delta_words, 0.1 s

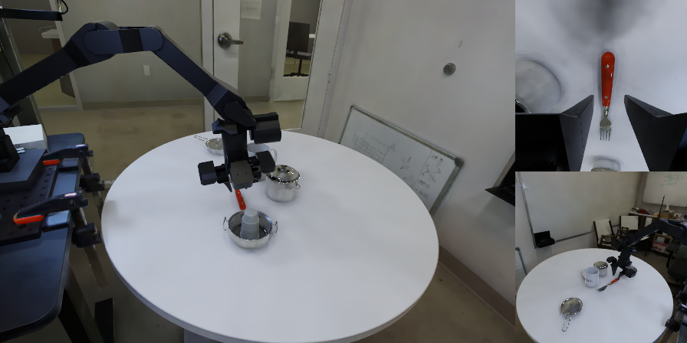R -23 417 613, 7 97 23, -96 13 -26, 37. Camera 465, 4 51 86, 100 -7 0

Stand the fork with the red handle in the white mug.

R right 1 down 9 away 3 tipaway 0 open 1
